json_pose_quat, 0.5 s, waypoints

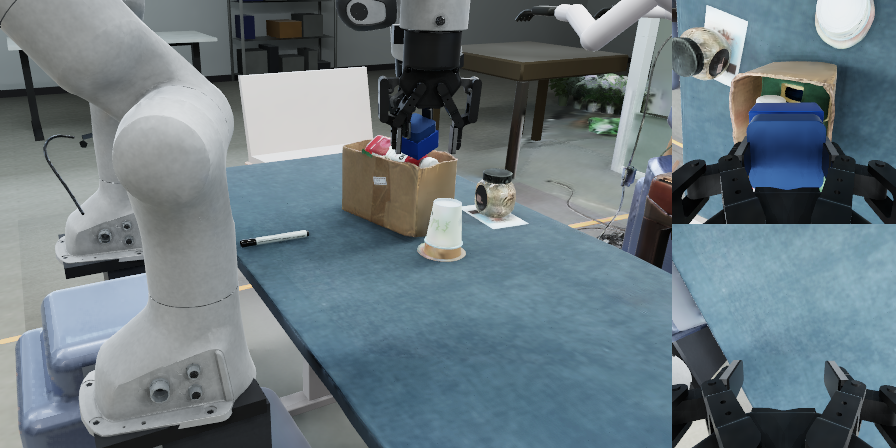R 340 -245 295, -1 0 -100, 91 -42 -1, 68. L 544 80 235, 23 22 -95, -93 -22 -28, 53. Camera -143 -932 518, 41 83 -38, 90 -44 1
{"right": {"position": [0.340, -0.245, 0.295], "rotation": [0.001, -0.843, -0.537, 0.003], "gripper": 0.068}, "left": {"position": [0.544, 0.080, 0.235], "rotation": [0.163, -0.781, 0.603, -0.024], "gripper": 0.053}}

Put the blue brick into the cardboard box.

{"right": {"position": [0.339, -0.245, 0.295], "rotation": [0.000, -0.840, -0.543, 0.001]}, "left": {"position": [0.550, 0.074, 0.206], "rotation": [0.154, -0.779, 0.607, -0.031], "gripper": 0.013}}
